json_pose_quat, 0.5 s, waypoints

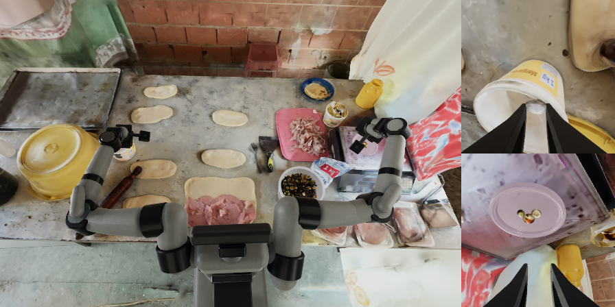R 455 -606 226, 33 -36 -87, 74 67 0, 20. L 517 437 147, 27 11 -96, -96 3 -27, 18. Camera -133 16 1102, 51 -3 -86, -5 -100 1
{"right": {"position": [0.455, -0.606, 0.226], "rotation": [0.231, 0.393, 0.884, -0.100], "gripper": 0.020}, "left": {"position": [0.517, 0.437, 0.147], "rotation": [0.137, -0.696, 0.703, -0.057], "gripper": 0.018}}

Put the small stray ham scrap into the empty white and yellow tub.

{"right": {"position": [0.455, -0.607, 0.226], "rotation": [0.231, 0.393, 0.884, -0.101], "gripper": 0.022}, "left": {"position": [0.535, 0.469, 0.152], "rotation": [0.127, -0.751, 0.646, -0.055], "gripper": 0.015}}
